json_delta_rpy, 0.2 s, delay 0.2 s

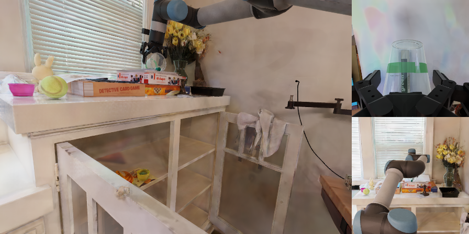R 896 -310 156, 23 -11 -97, -45 -90 0, 85. Camera 384 488 63, 40 -90 -19, -91 -42 6

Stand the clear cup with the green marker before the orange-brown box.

{"arm": {"position": {"x": 0.1, "y": 0.4, "z": -0.5}}}
